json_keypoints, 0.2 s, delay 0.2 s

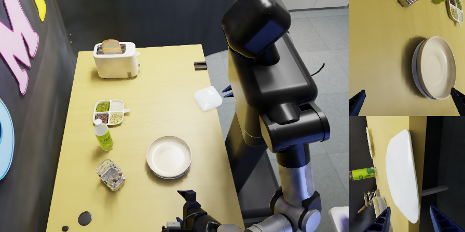R -23 -328 20, 94 9 -34, -34 -4 -94, 48. L 309 289 161, 46 -65 -61, -11 -72 69, 103. Camera 353 550 1105, -6 -57 -82, -99 11 0
{"right": {"points": [-135.7, -338.5, 60.9, -11.9, -327.0, 52.1, -34.6, -329.4, -11.5]}, "left": {"points": [254.3, 367.4, 233.8, 302.3, 245.1, 203.2, 316.0, 333.9, 118.6]}}

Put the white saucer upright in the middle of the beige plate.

{"right": {"points": [-98.8, -333.0, 57.7, 24.9, -321.3, 50.3, 3.4, -323.3, -12.7]}, "left": {"points": [254.3, 367.4, 233.7, 302.2, 245.1, 203.1, 316.0, 333.8, 118.5]}}
